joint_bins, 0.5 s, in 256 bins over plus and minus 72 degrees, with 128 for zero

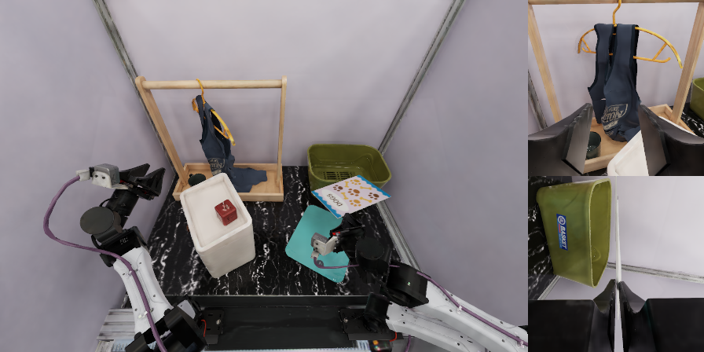R joints 55 37 39 -20 43 -79, 236 -205 298, 96 19 -21, 20 6 98, 4. L joints 41 59 54 38 53 -29, 308 381 456, 90 -28 33, -29 -96 0, 49. Camera -115 55 869, 69 0 -73, -1 -100 -1

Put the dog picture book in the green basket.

107 153 141 135 120 131 0 128 128 128 128 128 128 147
